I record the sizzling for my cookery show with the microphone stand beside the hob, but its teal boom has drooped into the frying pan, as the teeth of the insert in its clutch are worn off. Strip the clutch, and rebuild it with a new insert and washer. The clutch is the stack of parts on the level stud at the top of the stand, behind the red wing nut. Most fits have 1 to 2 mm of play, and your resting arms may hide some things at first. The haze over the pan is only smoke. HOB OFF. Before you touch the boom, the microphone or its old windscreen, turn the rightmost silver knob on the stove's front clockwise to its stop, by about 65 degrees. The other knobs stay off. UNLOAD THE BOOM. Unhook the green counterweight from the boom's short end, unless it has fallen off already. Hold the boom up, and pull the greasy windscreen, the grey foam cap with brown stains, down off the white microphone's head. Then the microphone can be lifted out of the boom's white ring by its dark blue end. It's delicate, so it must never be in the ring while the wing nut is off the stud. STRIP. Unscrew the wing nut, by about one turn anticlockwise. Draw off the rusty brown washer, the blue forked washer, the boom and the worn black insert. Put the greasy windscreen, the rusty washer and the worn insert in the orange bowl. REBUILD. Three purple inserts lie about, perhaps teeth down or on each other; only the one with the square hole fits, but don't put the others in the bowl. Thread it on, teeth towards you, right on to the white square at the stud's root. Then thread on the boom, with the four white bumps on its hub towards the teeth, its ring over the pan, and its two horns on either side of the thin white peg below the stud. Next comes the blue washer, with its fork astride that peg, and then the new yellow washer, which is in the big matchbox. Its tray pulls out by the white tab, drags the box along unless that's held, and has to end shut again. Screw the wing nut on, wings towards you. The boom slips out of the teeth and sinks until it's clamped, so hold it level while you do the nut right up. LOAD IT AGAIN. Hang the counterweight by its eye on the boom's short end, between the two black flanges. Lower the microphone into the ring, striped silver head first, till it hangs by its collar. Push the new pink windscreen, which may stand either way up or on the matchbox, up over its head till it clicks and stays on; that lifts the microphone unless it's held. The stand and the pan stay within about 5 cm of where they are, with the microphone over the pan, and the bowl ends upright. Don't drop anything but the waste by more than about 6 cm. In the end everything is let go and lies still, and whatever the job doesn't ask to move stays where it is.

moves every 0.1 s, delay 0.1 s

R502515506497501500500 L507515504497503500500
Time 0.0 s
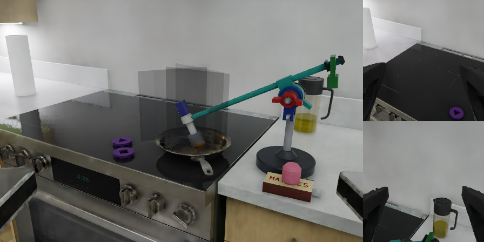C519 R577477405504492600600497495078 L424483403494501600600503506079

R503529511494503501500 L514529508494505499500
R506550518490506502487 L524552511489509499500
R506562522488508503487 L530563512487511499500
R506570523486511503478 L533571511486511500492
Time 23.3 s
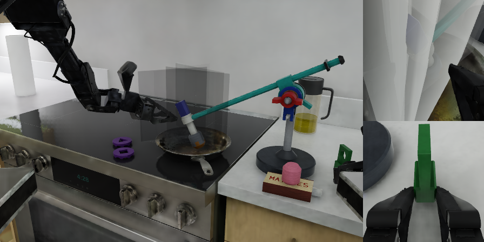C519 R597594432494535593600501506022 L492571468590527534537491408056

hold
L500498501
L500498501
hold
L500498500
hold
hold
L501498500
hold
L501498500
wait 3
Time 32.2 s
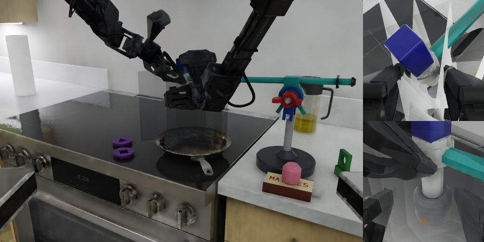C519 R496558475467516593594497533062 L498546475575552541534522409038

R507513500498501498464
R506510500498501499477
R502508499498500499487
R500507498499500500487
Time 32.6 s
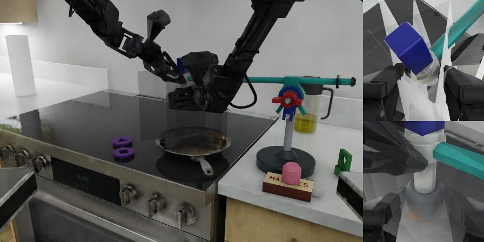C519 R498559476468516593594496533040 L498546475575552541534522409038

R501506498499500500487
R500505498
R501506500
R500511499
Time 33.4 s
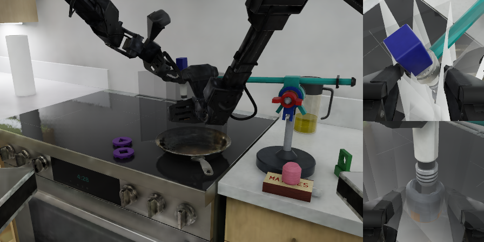C519 R498569474468519593594496533040 L498546475575552541534522409038

R499514502
R499507502
R500500502
R500494503
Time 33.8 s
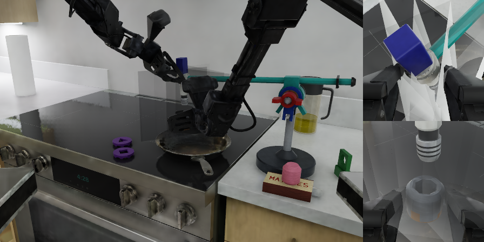C519 R498575474468519593594496533040 L498546475575552541534522409038

R500494503
R500494503
R500495503
R500496502
R499495502
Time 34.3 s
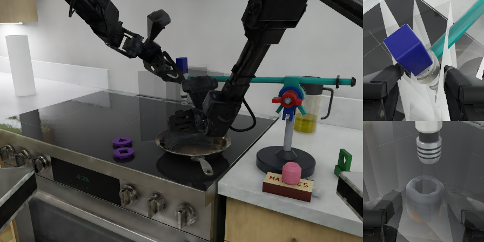C519 R498574474468518593594496533040 L498546475575552541534522409038

R500497501
R501498501
R501497502
hold
hold
hold
hold
R499498500
R499498500
R500498501
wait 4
R504496485
R509494469
R518491453499501500490
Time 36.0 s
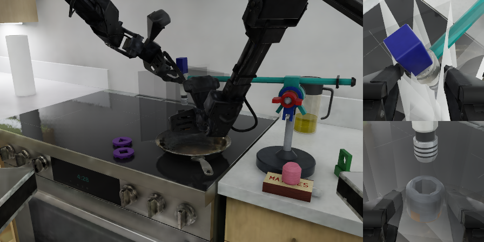C519 R501573471469518593595496532040 L498546475575552541534522409038

R521489445498502501490
R536492443494507502490
R550496443490511503490
R563498447489513503490
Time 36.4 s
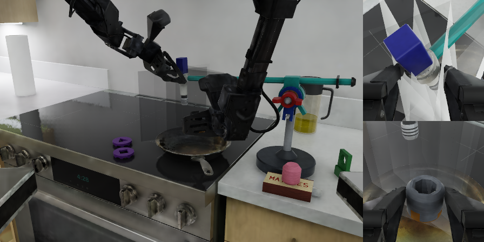C519 R513569453475522594597501525040 L498546475575552541534522409038

R569500449489514502490
R574502452489514501490
R577505454489515501490
R577506454489515502490 L499512500498500497490
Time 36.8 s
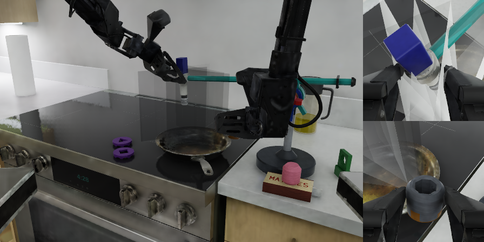C519 R537568439490532594599506509040 L498546475575552541534522409038

R576507454489515502490 L499522500496500493490
R576508452488515501490 L500533500494500489490
R575509450488515501490 L501539499492500488490
R573509449488516501490 L501539498492500487490
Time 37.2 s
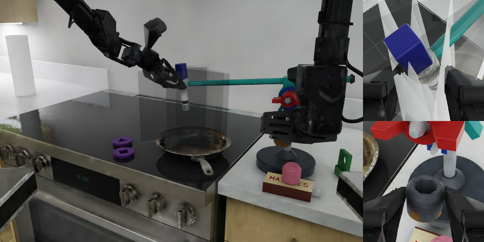C519 R563568426506542590599510489040 L499553476580546539535516408038

R572509448488517501490 L502539497492500488490
R572510447487517502490 L504537496493500488490
R571510448487518503490 L504537496493500488490
R571512446487519502490 L505533496494500489490
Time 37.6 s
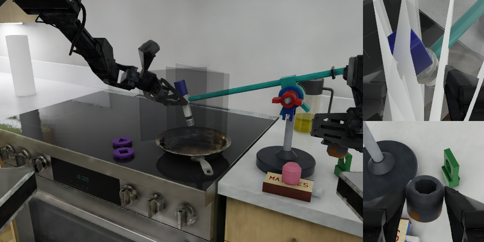C519 R590568413524551582594510467040 L500564475586537536537504407038

R567513446487518503490 L504530495494500490490
R565516444486518503490 L503528496494500491490
R563518442487519503490 L504526495495500492490
R555523444487520504490 L502517496496500494520
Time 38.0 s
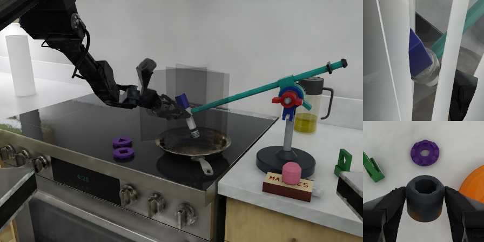C519 R617571397542561568583506444040 L502573474590529534537495407038

R549524449487520505490 L499510498498499497520
R534527461489516505490 L498508497499500499515
R524529468491512505490 L496510497
R509533478493507504490 L485508492
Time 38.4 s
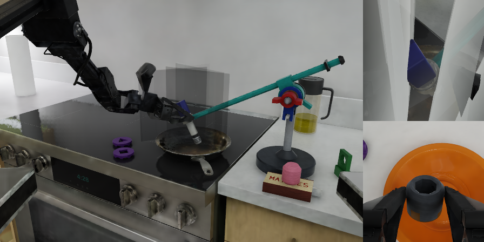C519 R633576385553567552569502428040 L503572474590526535537493408057

R499534486495503504490 L474505489
R493526490496501503490 L470499488495491498500
R492517492497500503490 L469486493493481494500
R492511492497500503490 L477482494488469489490
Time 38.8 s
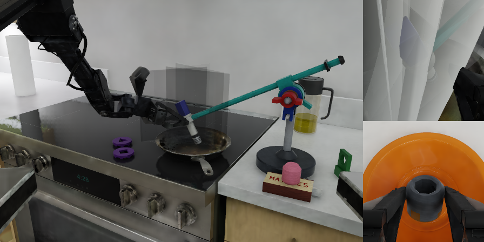C519 R636582384554568549567501426040 L497573470588525541545487411057

R491510492497500503490 L485482492485462486490
R491510492497500503490 L492486490484463486493
R491510492497500503490 L497487489486466487500
R493508493497500502490 L495491490488472490500
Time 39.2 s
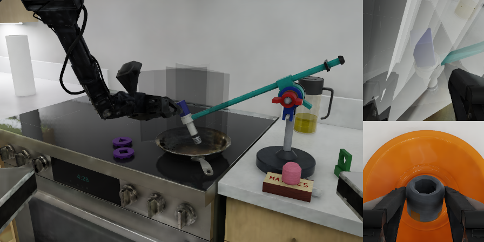C519 R635584383553569549567501426040 L494566469566521572574464443047

R494505494 L493494492490477492500
R496503496 L492498495494487496500
R497501498 L493501496498494499500
R498501499 L494503496
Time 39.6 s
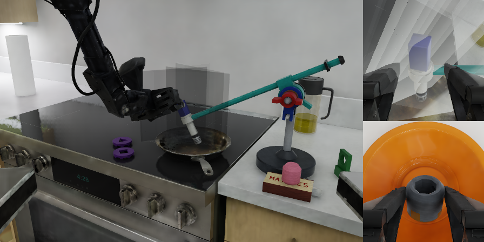C519 R634585382553571547566500425040 L493564468553522582580453462047

R497501499 L496503496
L497502496
L497502496
L496502497
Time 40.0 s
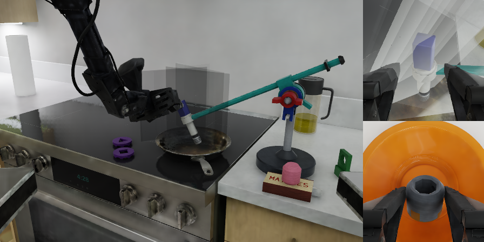C519 R634585381553571547567500425040 L493565467552523582580454462047

hold
L498500500
L498500501
L498499501
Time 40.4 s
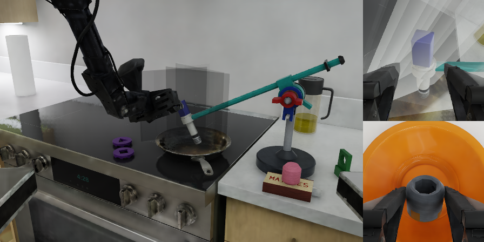C519 R634585382553571547567500426040 L493565467552523582580454461047

hold
hold
hold
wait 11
R501500501500500500518 L504501506503508499500
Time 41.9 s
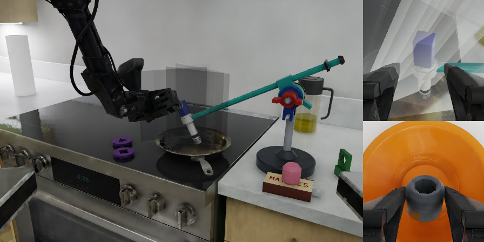C519 R634585382553571547567500426040 L492565467552523582580455462047

R500501500500500500518 L507504511506516497500
R500500501500499500513 L508510516507517497500
L508512518506514497500
L514510516504509498500
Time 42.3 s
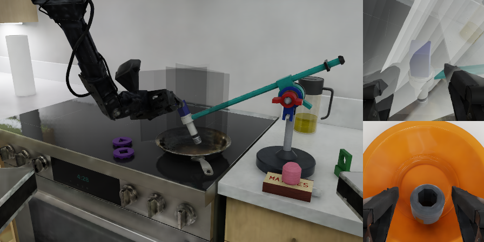C519 R633585382552571547567500426056 L494565472566515574571456445047

L517509514501505499500
R496488504504502502500 L513508508
R491476510508504503500 L510507502
R474466524518507508500 L508506499
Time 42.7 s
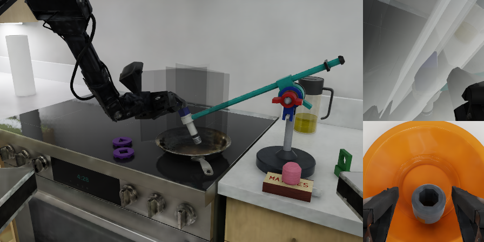C519 R633582382552570549565504424056 L497566476569513571569457442047

R458463536525508511500 L506506499
R447464541529508513500 L505507498
R444465543529507513500 L505505498
R442467541529506513500 L504502499500500500464
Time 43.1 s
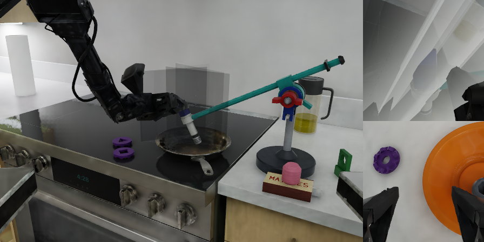C519 R616570396547560564552540424056 L498567475569514571568456441047

R442468540529505513500 L501501500500500500464
R442467539531504514500 L500499500500500500477
R443467537531505515500 L500499500500500500488
R442467537532505515500 L500500501500500500488
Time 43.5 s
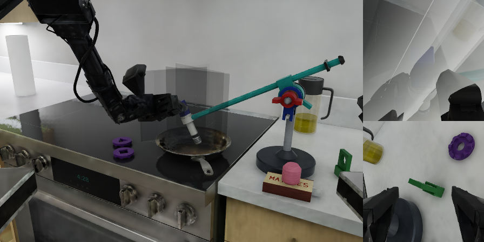C519 R595559409542542580535574443056 L499567475569514571568456442024

R441468537533505516500 L500500501500500500488
R440475535532504515500 L497494501
R442480535531504514500 L494487503
R449489530526504512500 L490482504
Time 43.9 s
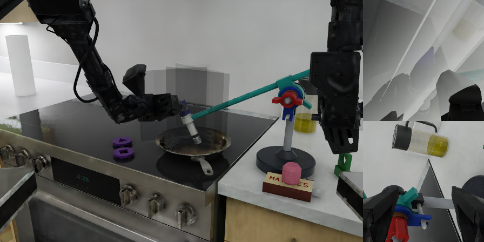C519 R573550422540517590514596476056 L499567475570514570568455442024

R454494525522503511500 L489475506
R464498518516503509500 L487471507
R470500514513502507500 L486470507
R482500507507501504500 L486470508
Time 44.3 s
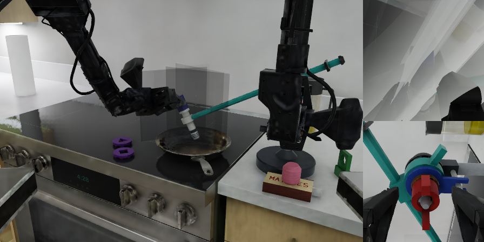C519 R560549429542502591501600497056 L497562476570515570568455441024

R491499503503500501500 L486471507
R497498502 L487470507
R497499501 L485471507
R498499501 L486471507
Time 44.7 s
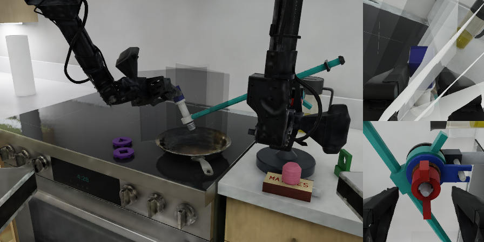C519 R558549429542501591500600499056 L494556478570515570568455441024

R497499501 L486471506
R498499500 L486471506
L487471506
L490478505
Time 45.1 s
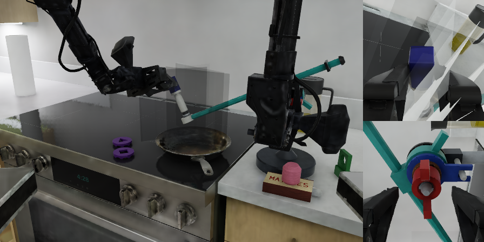C519 R558549429542500591500600500056 L491549479570515570568455441024

L492485503
L495488502
L494489502
L494489502
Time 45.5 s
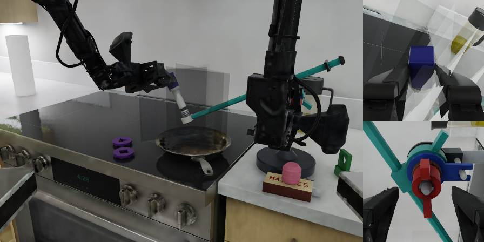C519 R558549429542500591500600500056 L491548480570515570568456441024

L495487502
L495491502
L496495502
L498498500
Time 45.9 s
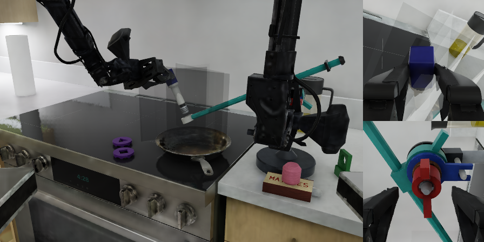C519 R558549429542500591500600500056 L489546480570514570568456441024

hold
hold
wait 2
R503502508499501498500 L494496503495495495490
R505503516498501495500 L486492505489490491490
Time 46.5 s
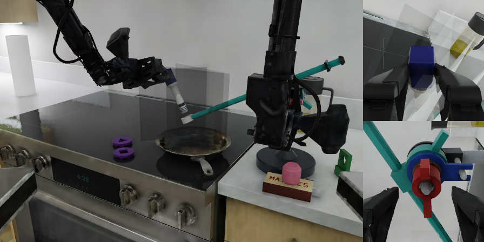C519 R557549430541500591501600500056 L489545480569514571568454443024

R509503518497501496500 L475499507476478481490
R513503516498502498500 L465509507466470473490
R509502510 L460520506461465469490
R504501505 L459527504461464470490
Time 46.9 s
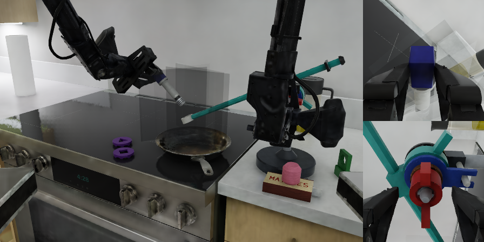C519 R559549435542500591505600498056 L477547483549524584560420489024

R502502502 L457532503462463470490
R502502501 L456536501462462470490
R502503501 L455539499463460470490
R502502501 L454536500465459470490
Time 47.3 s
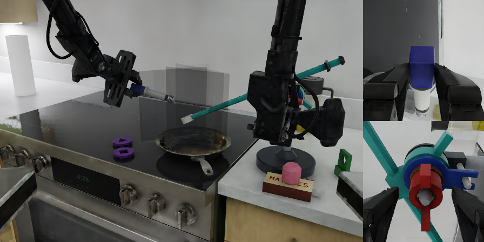C519 R559549436542500591505600498056 L462559483522552583515414549024

R502501500 L455536500467457471490
L457540497467456473490
L459546492467454474490
L460548490468453475490
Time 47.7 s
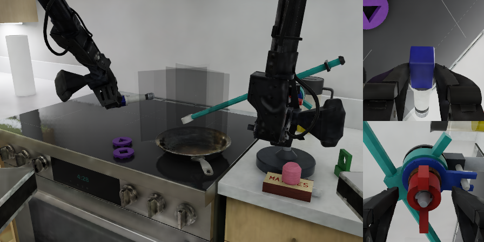C519 R559550436543500590505600497056 L447568482505576565451446568024

R501500500500500500464 L464549489469453476490
R500499500500500500464 L465548490470452476490
R501500500500500500477 L472545489474459479490
R500500500500500501488 L479541489478465482490
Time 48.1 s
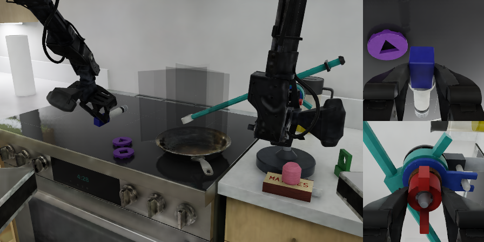C519 R560549436543500591505600498033 L435582479502593536408487537024

R501501499500500500488 L489534493486479489490
R500500500500500500488 L496529495492491495490
R499500500492500484490 L500527497496497498490
R500500499484500467490 L501527497
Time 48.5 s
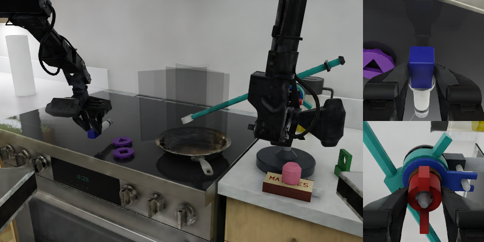C519 R560549436543500590512599495033 L432589478505596527402500521024

R500501499476500454490 L501522497
R499499499473500448490 L499515497
R499499499472500446490 L500510498
R499499499473499446490 L500509498
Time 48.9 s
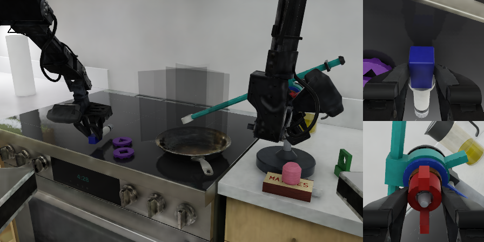C519 R560550435543500590569564467033 L432592478506596526402500521024

R498498499473499446490 L500510497
R498498499472500445490 L500510497
R499498499473500446490 L500507498
R498498500473500446490 L500504499
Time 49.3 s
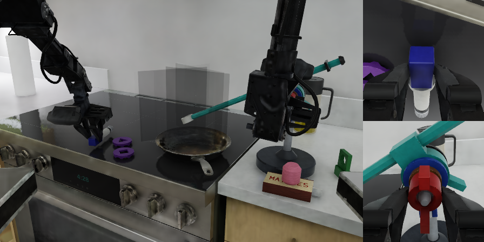C519 R560550435542500591590487458033 L432594477506597525402501520024

R498498500473500447490 L500503499
R498498500473500447490
R497498500474500447490
R497499500474499447490
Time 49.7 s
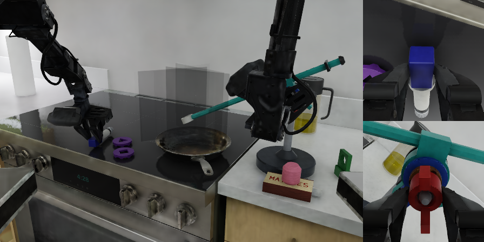C519 R560550435543501591552418476033 L432595477506597525402501520024

R497499500474500447490
R497499500474500447490
R497500500473500447490
R497501500473499447490
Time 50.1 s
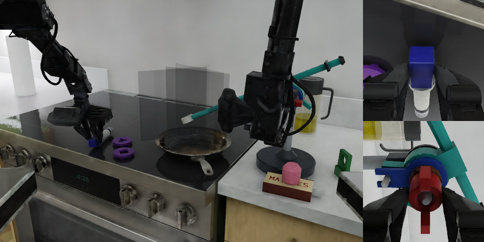C519 R560549434543500590482402509033 L432595477506597525402501520024

R497501500473499447490
R498501500474499447490
R497502500476499452490
R497502500478499457490
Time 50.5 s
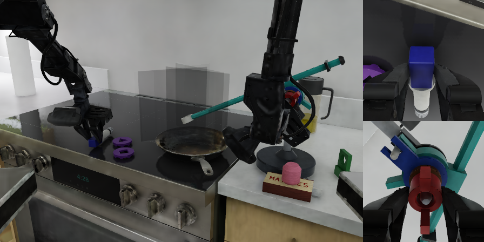C519 R560549434543500590425444536033 L432595477506597525402501520024

R496503499483499467490
R497502498487499476490
R496502495493499487490
R495502493497499496490
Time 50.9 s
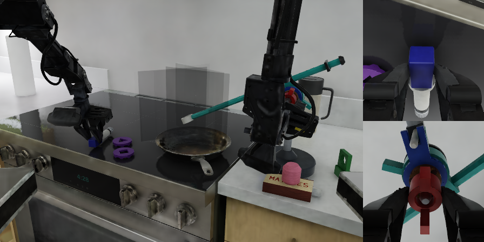C519 R559549434543499590412480542033 L432595477506597525402501520024

R495502494
R496502495
R497502496
R496502497
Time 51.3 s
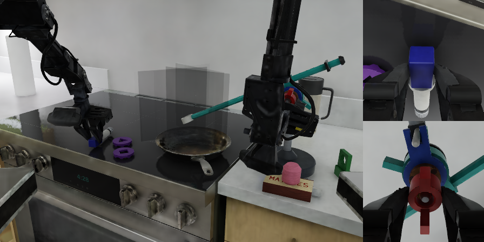C519 R559549433543499590411480542033 L432595477506597525402501520024

R496502497
R497502497
R497502498
R497502498
R498501498
R498501498
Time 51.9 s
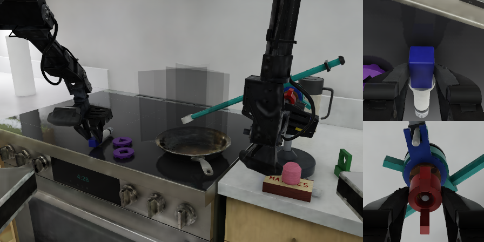C519 R559549433543499590411480542033 L432595477506597525402501520024

R498501499
R498501499
R498501500
R498502499
R497501497 L501503499
R495501495 L501505499
R493501489 L501506499
R491501486 L501507500
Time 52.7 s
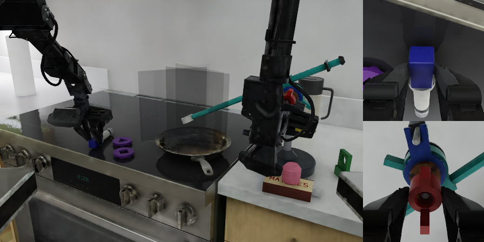C519 R558549431543499590411480542033 L432595477506597525402501520024

R493503482497499501490 L500507499
R496504481496500503490 L501506498
R518511480487502509490 L501506497
R536516480480503515490 L501506496
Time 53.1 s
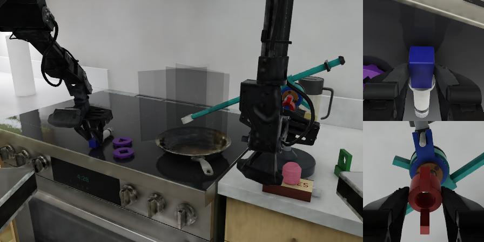C519 R557553424542509590412482543033 L432596478506596526402500520024

R556523486474505518490 L501505497499500500515
R569526492472506520490 L501506496499501500515
R575527497473506519490 L500504497499500500511
R575526499474505518490
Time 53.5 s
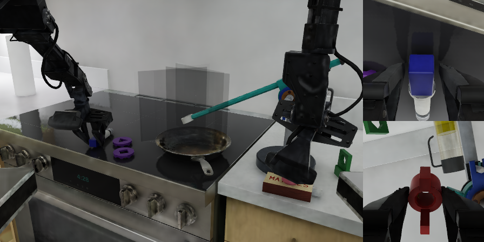C519 R579562420541548578419480555033 L432597477506597525402501520037

R573526500475504517490 L499487496
R571524502476503517490 L499475493
R573522504477502517490 L499465495504509503500
R574520505478502517490 L500461499508518506500
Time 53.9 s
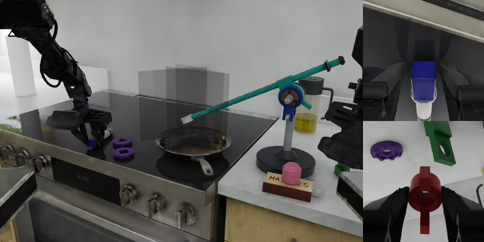C519 R603574419530578554426483565033 L432594474506597523403500523037

R577519503476503516490 L504471499513534513505
R577522499474503515490 L507479499517547518505
R572523498473503514490 L511486498519553521513
R567522499474503514490 L515487497520554522511
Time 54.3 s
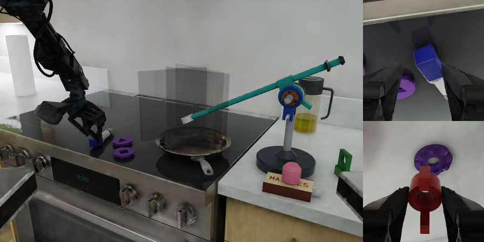C519 R627582420514596526430491571033 L433589472503593537430476567046

R555520499478503512490 L517487497520552524516
R545518499481503510490 L518487497521551526511
R530516500489503506490 L521487497520549530518
R519514501495502502490 L522487497519547532513
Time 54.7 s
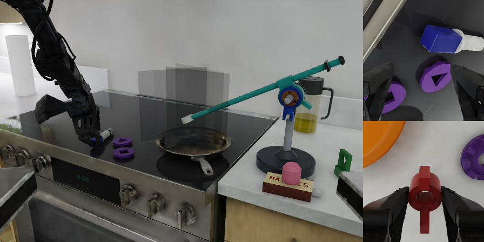C519 R641591419501600500432501574033 L438589469505584554497446584066

R513511503 L523487499517540529512
R511505503 L517486500513530525506
R511505504 L518486499513529529500
R510502505 L521486499514533536500
